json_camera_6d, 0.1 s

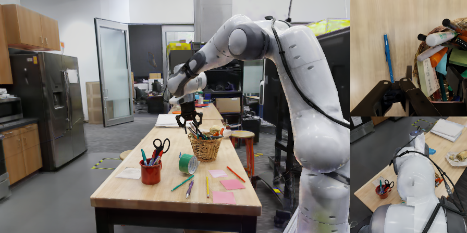R 84 77 1151, 16 94 29, 98 -12 -17, 48. Camera 421, -1 -98 -18
{"arm": {"position": [0.084, 0.077, 1.151], "rotation": [0.126, -0.307, 0.943, 0.979, -0.115, -0.168], "gripper": 0.048}}

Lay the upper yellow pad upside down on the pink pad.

{"arm": {"position": [0.083, 0.083, 1.157], "rotation": [0.122, -0.321, 0.939, 0.981, -0.105, -0.163], "gripper": 0.048}}
